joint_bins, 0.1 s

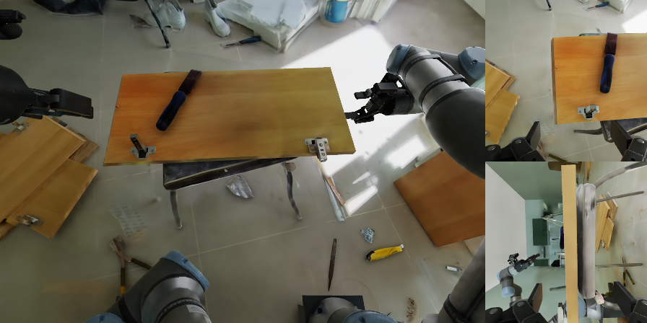R joints -107 -137 -67 -156 156 -90, 569 -314 463, -11 99 0, -1 0 -100, 87. L joints -45 -54 -111 -87 70 42, 376 306 675, 46 -3 -89, -1 -100 3, 87. Camera 104 2 1027, 45 -1 -89, 0 -100 1

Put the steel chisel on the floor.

128 128 128 128 128 128 254 128 128 128 128 128 128 254
